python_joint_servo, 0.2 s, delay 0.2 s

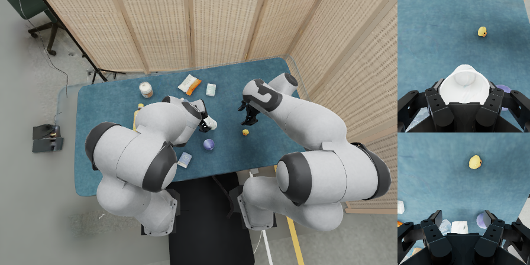R joints -8 -12 6 -153 35 133 13, 393 -199 168, -2 40 -92, -100 -6 0, 70. L joints -42 4 12 -148 -80 152 76, 394 -24 115, 7 -57 -82, -98 -19 4, 65. Camera -37 44 1114, 35 -2 -94, -5 -100 0
right.servo_j([-0.142, -0.212, 0.104, -2.670, 0.604, 2.322, 0.231])
right.gripper.move(0.070)
left.servo_j([-0.729, 0.064, 0.207, -2.581, -1.401, 2.649, 1.331])
left.gripper.move(0.065)

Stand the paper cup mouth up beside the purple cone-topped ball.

right.servo_j([-0.244, -0.337, 0.195, -2.711, 0.213, 2.360, 0.512])
left.servo_j([-0.832, 0.130, 0.211, -2.553, -0.739, 2.798, 0.581])
